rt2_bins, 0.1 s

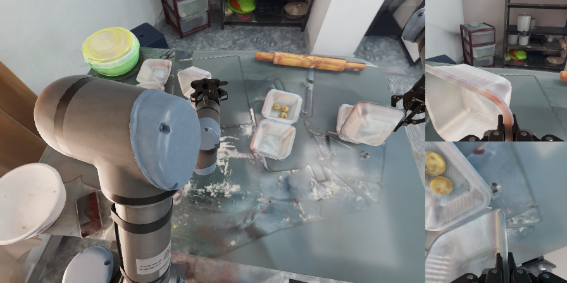R 556 -483 155, -58 37 -73, -63 -77 11, 8. L 636 135 168, 91 18 -38, 20 -98 3, 9. Camera 65 -25 781, 49 15 -86, 19 -98 -6

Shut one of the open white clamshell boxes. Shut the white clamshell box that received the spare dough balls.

0 129 127 127 129 137 128 255 124 129 127 125 119 128 254
